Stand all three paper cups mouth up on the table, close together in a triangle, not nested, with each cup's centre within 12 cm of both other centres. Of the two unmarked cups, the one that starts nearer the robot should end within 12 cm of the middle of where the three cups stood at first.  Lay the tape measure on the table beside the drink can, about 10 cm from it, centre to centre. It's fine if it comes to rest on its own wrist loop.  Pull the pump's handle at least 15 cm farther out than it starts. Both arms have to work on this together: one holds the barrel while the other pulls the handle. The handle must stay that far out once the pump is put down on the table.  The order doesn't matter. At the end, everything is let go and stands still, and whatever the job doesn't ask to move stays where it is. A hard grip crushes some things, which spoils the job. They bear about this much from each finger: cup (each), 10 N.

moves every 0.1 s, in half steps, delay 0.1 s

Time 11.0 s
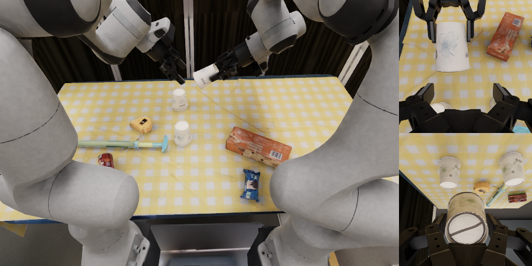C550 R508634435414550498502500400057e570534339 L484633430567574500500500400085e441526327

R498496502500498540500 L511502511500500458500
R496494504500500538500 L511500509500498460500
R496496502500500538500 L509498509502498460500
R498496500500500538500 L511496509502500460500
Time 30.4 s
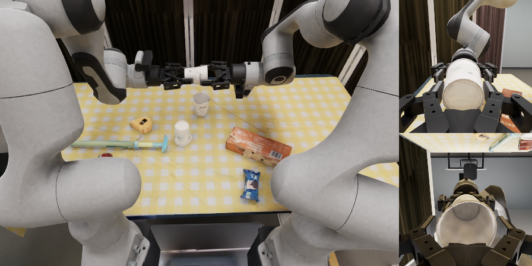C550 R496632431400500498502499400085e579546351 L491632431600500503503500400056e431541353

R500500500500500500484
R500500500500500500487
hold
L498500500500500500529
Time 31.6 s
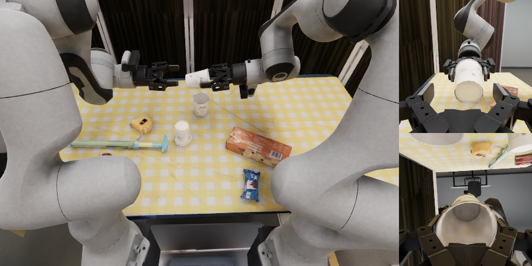C550 R498637428403523504494494400069e573537342 L477632431600500503503500400085e426541353

R508522479490508463500 L476500498
R510522479490508463500 L492500499
R512524481490510463500
R512524479490510463500
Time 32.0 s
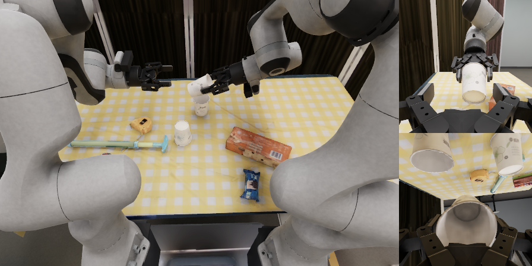C550 R501641424413549508485490402069e566530333 L473632431600500503503500400085e425542353

R508522479490508463500
R508524479490508463500
R510524481490510463500
R510522479490510463500
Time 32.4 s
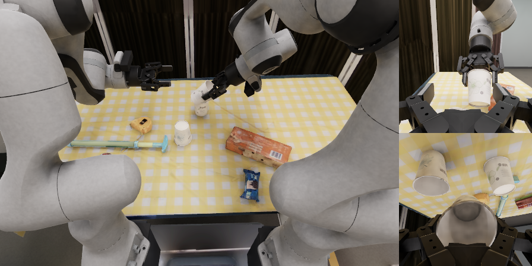C550 R503646420430571509476489404069e560527325 L473632431600500502502500400085e425542353

R512522479490510463500
R510524483490510463500
R511526485490508463500
R507526489490508461500
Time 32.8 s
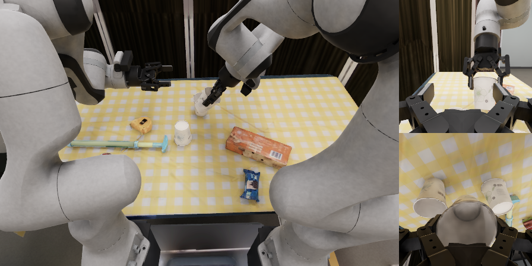C550 R505651416452587508466490406069e557526322 L473632431600500502502500400085e425542353

R507526493492510461500
R504530500492510461500
R504534502490510463500
R503536508491510465500
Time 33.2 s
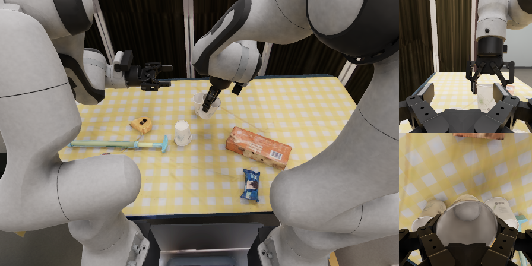C550 R506657414478597505458495410069e555527324 L473632431600500502502500400085e425542353

R503534508493508465500
R501542506495506472500
R498544504496506482500
R503536506497504490500
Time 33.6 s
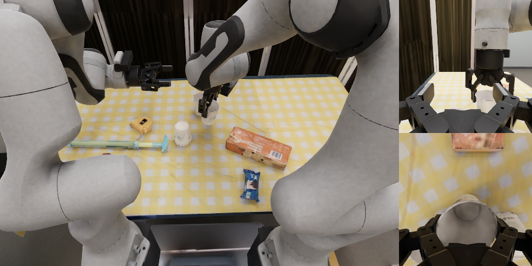C550 R506665414497600500452499412069e553530331 L473632431600500502502500400085e425542353

R503528506
R496520504
R496522502
R498522504
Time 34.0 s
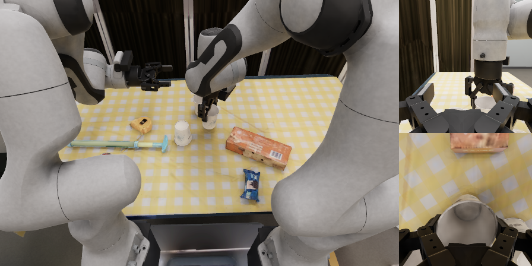C550 R507670414500600500452499412069e552533335 L473632431600500502502500400085e425542353

R498518504
R496512502
R496512502
R498514504
